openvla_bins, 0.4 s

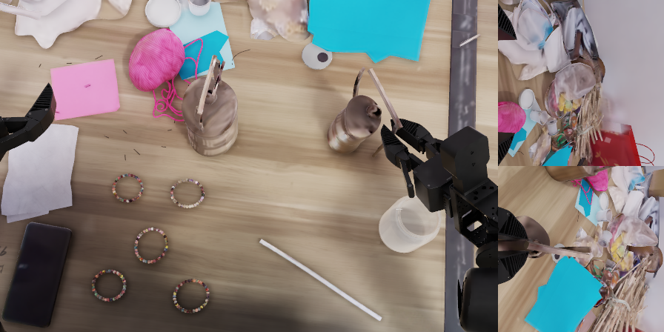R 219 -51 874, -43 -57 70, 85 -52 9, 11. L -317 -137 819, 37 -78 51, 92 38 -10, 94. Camera 974, 0 -30 -96

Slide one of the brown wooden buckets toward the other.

128 128 128 127 128 127 97 128 128 128 128 128 128 255
